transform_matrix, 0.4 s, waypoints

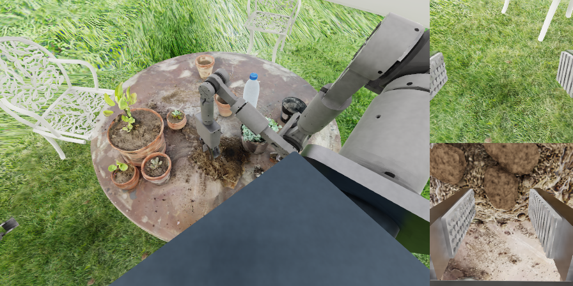R 413 -286 73, 0 -1 -100, -100 1 0, 44. L 602 449 41, 73 2 -68, 2 -100 -1, 81. Base. Head -36 54. Camera 47 -36 777, 46 -35 -82, -59 -81 1
right matrix: -0.005 -1.000 -0.003 0.413 -1.000 0.005 -0.009 -0.286 0.009 0.003 -1.000 0.073; gripper: 0.044
left matrix: 0.680 0.017 0.733 0.602 0.005 -1.000 0.019 0.449 0.733 -0.009 -0.680 0.041; gripper: 0.081
base: 0.000 0.000 0.000
head: -0.620 0.948

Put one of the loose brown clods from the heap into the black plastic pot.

right matrix: -0.007 -1.000 -0.002 0.415 -1.000 0.007 -0.010 -0.286 0.011 0.002 -1.000 0.048; gripper: 0.046
left matrix: 0.680 0.018 0.733 0.602 0.006 -1.000 0.019 0.450 0.733 -0.009 -0.680 0.041
